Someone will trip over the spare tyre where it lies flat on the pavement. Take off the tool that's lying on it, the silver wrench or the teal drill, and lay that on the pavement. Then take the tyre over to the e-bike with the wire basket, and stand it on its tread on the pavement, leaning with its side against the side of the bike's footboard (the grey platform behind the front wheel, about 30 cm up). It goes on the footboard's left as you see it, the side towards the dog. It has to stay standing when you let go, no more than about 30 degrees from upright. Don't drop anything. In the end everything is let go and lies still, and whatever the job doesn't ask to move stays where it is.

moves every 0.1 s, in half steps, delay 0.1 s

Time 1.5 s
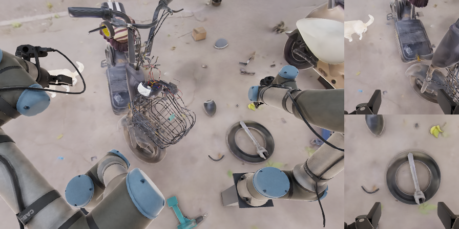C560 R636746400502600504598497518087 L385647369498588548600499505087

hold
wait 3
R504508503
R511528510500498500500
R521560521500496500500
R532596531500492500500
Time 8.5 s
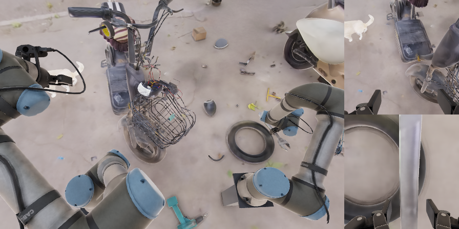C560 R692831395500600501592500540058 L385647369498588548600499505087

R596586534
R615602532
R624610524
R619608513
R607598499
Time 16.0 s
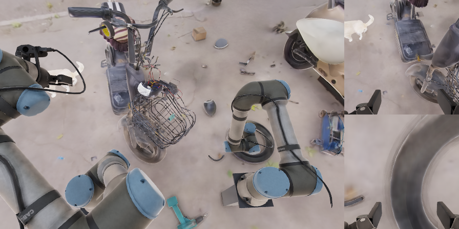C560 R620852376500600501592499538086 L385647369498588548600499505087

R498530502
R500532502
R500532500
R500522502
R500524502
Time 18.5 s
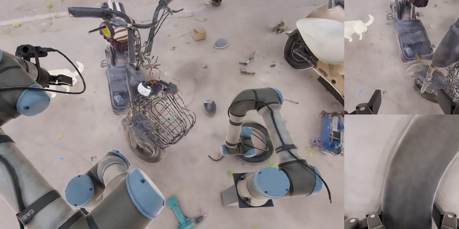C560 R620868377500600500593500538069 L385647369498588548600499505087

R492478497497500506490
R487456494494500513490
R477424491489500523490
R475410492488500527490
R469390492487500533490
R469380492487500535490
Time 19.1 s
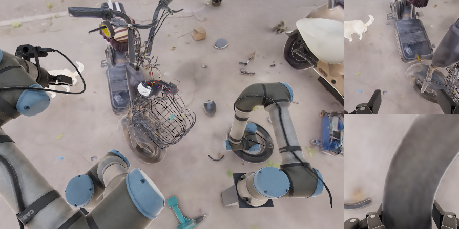C560 R615853374483598493591518537069 L385647369498588548600499505087

R469374494486500538490
R469372492484500540490
R467376489486500540490
R464378485484500540490
R461386478486498540490
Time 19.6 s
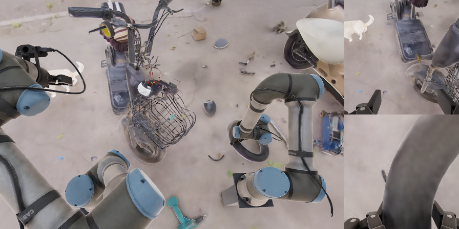C560 R608825371454587481580550533069 L385647369498588548600499505087

R459392476484496542490
R452402467484494540490
R449410464482492540490
R443414460482492538490
R439416457480492540490
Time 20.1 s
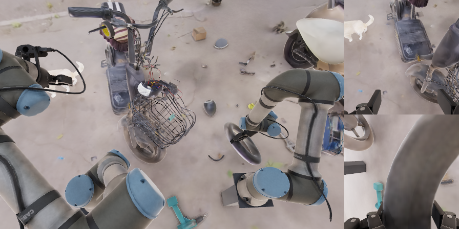C560 R598805364433567469561574528068 L385647369498588548600499505087

R429410462479494537490
R424404467479494535490
R421394487482500526490
R426392497485502518490
R429388514491508507490
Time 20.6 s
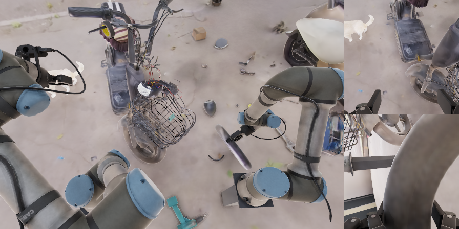C560 R580781357418540459538591515068 L385647369498588548600499505087

R436390525494510501490
R443386534499514496490
R446386537501516494490
R451382533503518492490
R453382534505518493490
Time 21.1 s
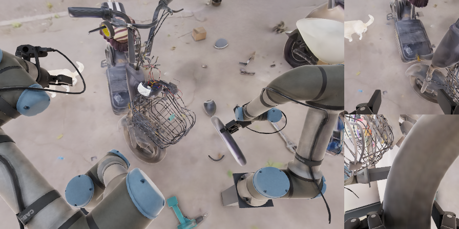C560 R567756364415541467541591509068 L385647369498588548600499505087

R456378526507518493490
R458376522507518495490
R460376510505520497490
R460374508506518499490
R458374494506518499490
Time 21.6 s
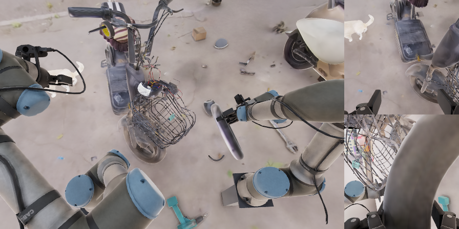C560 R558729368413546481546589506068 L385647369498588548600499505087

R459374492506516499490
R460376480504516501490
R461374476504516503490
R462378466503514505490
R461378464503514505490
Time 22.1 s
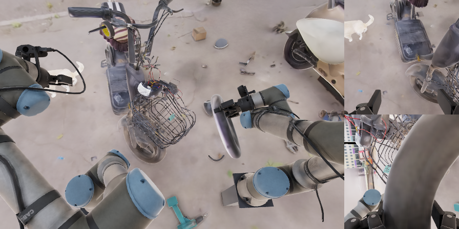C560 R550701364411546494546589503068 L385647369498588548600499505087

R462380458501514504490
R462380454501514506490
R462384452499514508490
R462384454499514508490
R460384456497516510490
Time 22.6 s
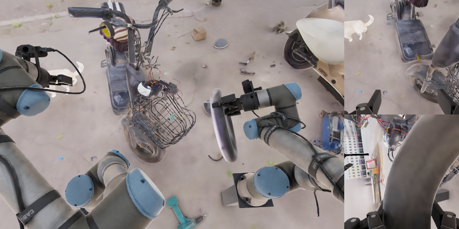C560 R541675354409541504541591498068 L385647369498588548600499505087

R460380458496516512490
R458380466494516513490
R460380470492514513490
R465394479492512513490
R470406484492510511490
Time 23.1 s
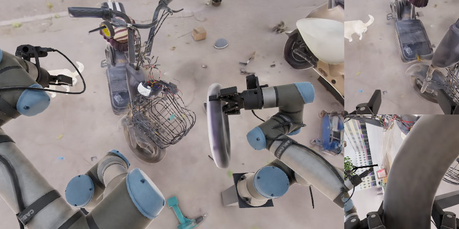C560 R533652347407535512533594489068 L385647369498588548600499505087

R483444494495506507490
R492472497
hold
hold
hold
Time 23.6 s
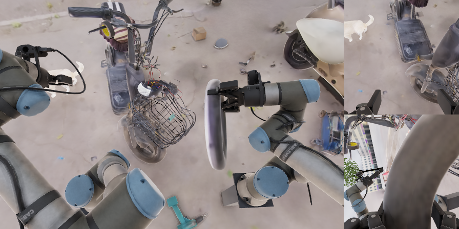C560 R530643345406531514529595485068 L385647369498588548600499505087

hold
R489488507502502502490
R460462527499506504490
R416424549496510512490
R374388565491514519490
R346366561486516528490
R334356547481514536490
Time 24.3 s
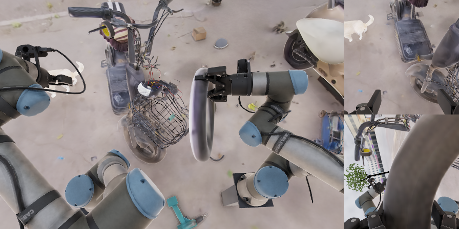C560 R511625356405522521518596479068 L385647369498588548600499505087

R340364528479512537490
R365388511481508536490
R411426501486506524490
R460466498492502511490
R490488499
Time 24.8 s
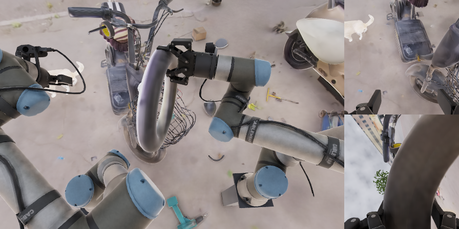C560 R485604359403504526494594466068 L385647369498588548600499505087

hold
R500494500
hold
hold
hold
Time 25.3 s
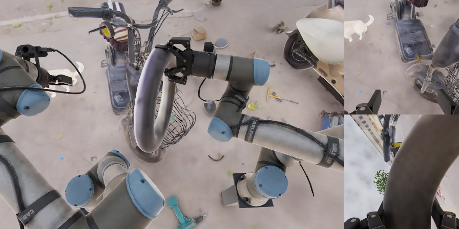C560 R484604359403504525495594466068 L385647369498588548600499505087

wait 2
L504502501
L512504498497504495500
L527508496493510493500
L542512492490518486500
L556516488490522484500
L569516484487526478500
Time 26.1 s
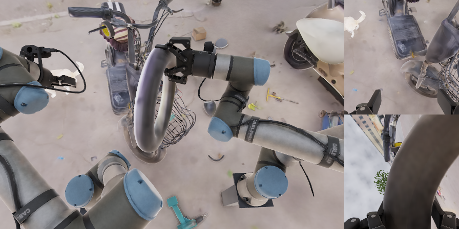C560 R484603359403504525495594466068 L392650368509590543600492496087

L582512477485530476500
L591508473484534471500
L600502466486536470500
L607496461485536465500
L614486454485536462500
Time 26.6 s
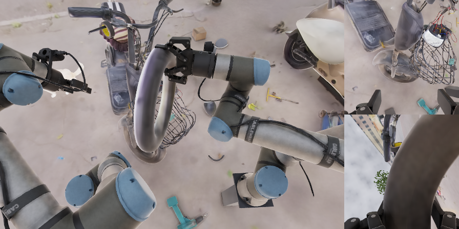C560 R484603359403504525495594466068 L413651361538589526591469473087

L614474450486536458500
L615462446488536456500
L613452443488534456500
L609442443488532456500
L603432444488528454500
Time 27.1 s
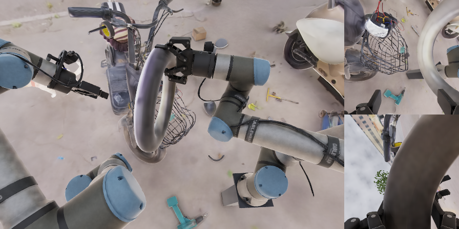C560 R484603359403504525495594466068 L438643349570572503566438457087

L596424447490524454500
L588420450490520454500
L579416455492516456500
L570414460492514458500
L564416465493510463500
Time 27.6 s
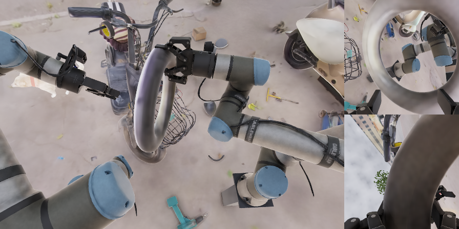C560 R484603359403504525495594466068 L458625337589543486532417454087

L555418471493508467500
L546424478492504471500
L537432483492504473500
L530442486493502477500
L521454491496500483500
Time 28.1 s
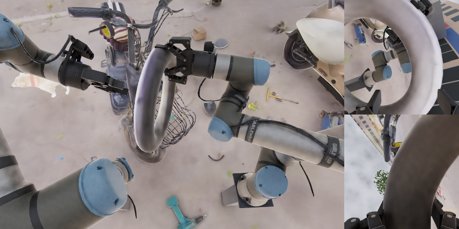C560 R484603359403504525495594466068 L468608332596519480510409459087

L515464494498500488500
L508480497499500494500
L504490499
hold
hold
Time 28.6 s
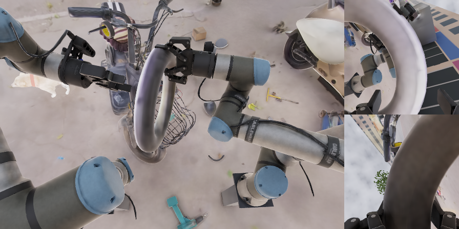C560 R484603359403504525495594466068 L470603331597514480505409460087

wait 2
L512500498499502494500
L525500493496504487500
L533502493496504483500
L521502497497502490500
L519502497497502490500
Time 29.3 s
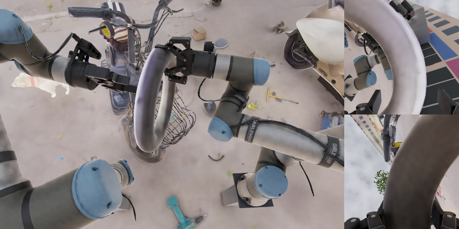C560 R484603359403504525495594466068 L475603330597507478498408461087

L519502497497504490500
L525502495496504487500
L521502497498504488500
L512502498497502492500
L512502498
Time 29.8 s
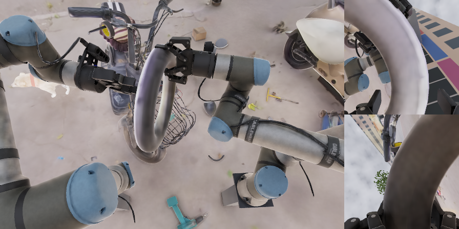C560 R484603359403504525495594466068 L479604329597498475489408463087

L512500498
L517500496
L515500496
L515500496
L513500496
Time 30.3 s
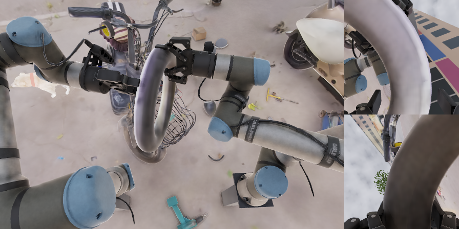C560 R484603359403504525495594466068 L482604329597498475489408463087

L511500495
L508500497
L508500497
L508500499
L506502499
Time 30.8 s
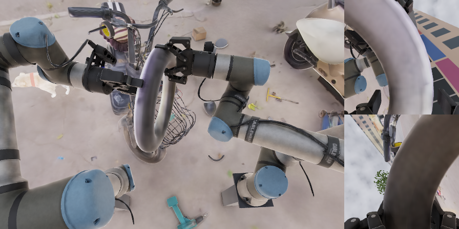C560 R484603359403504525495594466068 L484603328597498475489408464087

L506502499
L506502499
L506500499
L504500499
L504500499
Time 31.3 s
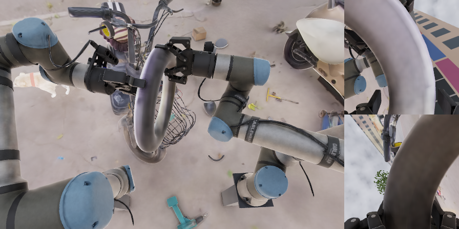C560 R484603359403504525495594466068 L486604328597498475489408464087

L506500499
L507500497
L507500497
L504500499
L504500499
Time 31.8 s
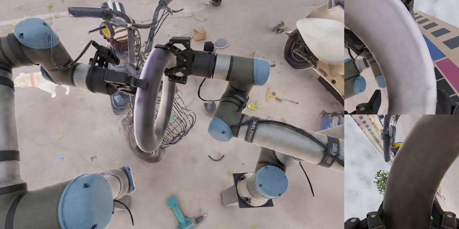C560 R484603359403504525495594466068 L487603327597498475489408463087

L504500499
L504500501500500500460
L502500500500500500460
L500500500500500500460
L500500500500500500460
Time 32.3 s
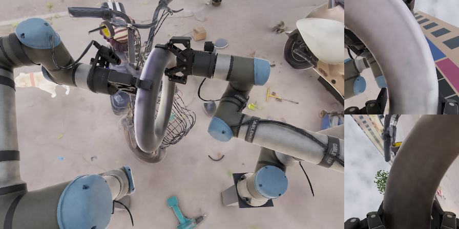C560 R485603359403504525495594466068 L488604327597498475489408463066

R500504500 L500500500500500500460
L500500500500500500460
L500500500500500500460
hold
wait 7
R500500500500500500519
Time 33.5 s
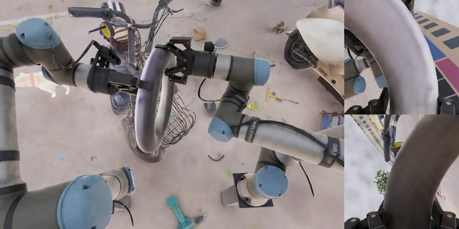C560 R485603359403504525495594466068 L488604327597498475489408463066

R500500500500500500519
R500500500500500500519
R500500500500500502515
hold
hold
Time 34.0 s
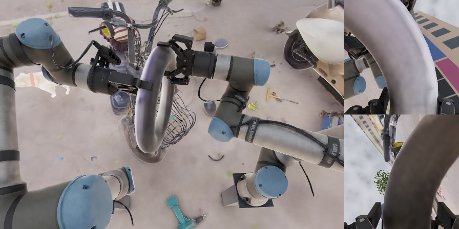C560 R485604359403504525494594466087 L488604327597498475489408463066

hold
hold
hold
hold
hold
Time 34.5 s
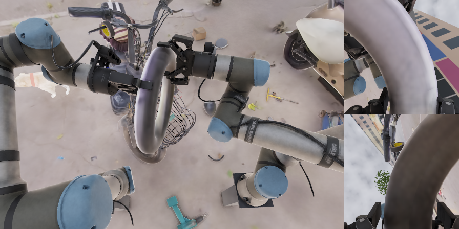C560 R485604359403503525494594466087 L488604327597498475489408463066

hold
R510498497
R523498495
R531500492
R529502494
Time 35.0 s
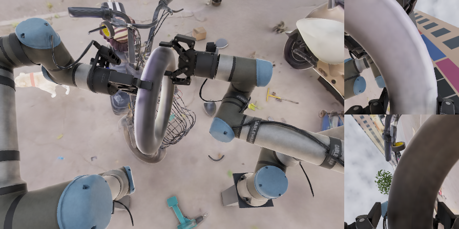C560 R488603358403503525494594466087 L488604327597498475489408463065

R525502493
R523502495
R523502495
R521502497
R519500497
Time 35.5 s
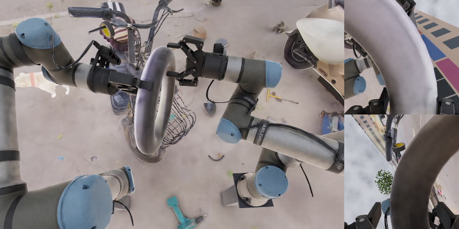C560 R493603357403503525494594466087 L488604327597498475489408463065

R515502496
R514502498
R512502498
R512502498
R510502497
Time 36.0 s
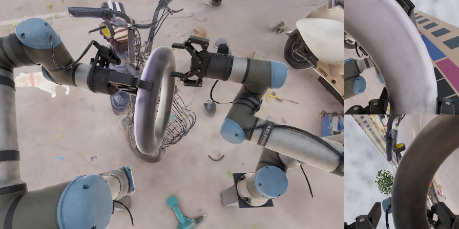C560 R496603356403503525494594466087 L488604327597498475489408463065

R510502499
R508502499
R508502499
R508502499
R508502499
